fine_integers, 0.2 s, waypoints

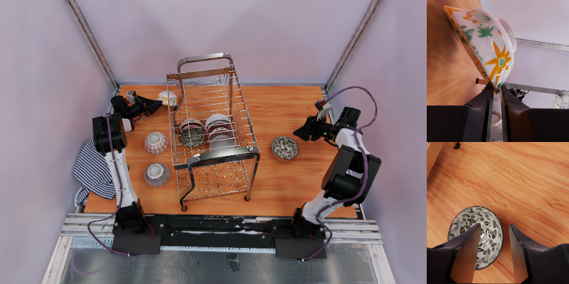R 378 -337 124, 63 62 -46, 55 -78 -29, 35. L 558 291 81, 69 -72 -9, 13 0 99, 9. Camera -178 -5 961, 51 3 -86, 3 -100 -2
37763,-33683,12447,-22464,-5003,-11826,3485,55811,29090,8103,15363,7027,5012,948

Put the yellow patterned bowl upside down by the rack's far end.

37773,-33689,12472,-22464,-5004,-11826,3592,55583,28857,8636,15472,6595,5359,740
